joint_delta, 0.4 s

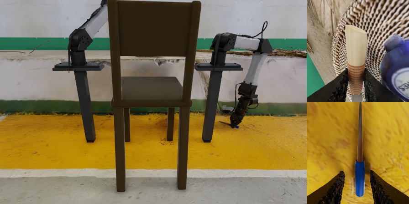R joints -61 186 84 6 -9 -114, 147 -540 1, 7 16 -98, 80 -60 -4, 42. L joints -36 145 122 -36 -2 85, 499 -29 426, 43 -28 -86, -75 43 -51, 25. Camera -830 5 585, 92 -3 -39, -3 -100 1

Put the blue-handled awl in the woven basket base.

R501500502501500500458 L500498503495500499519
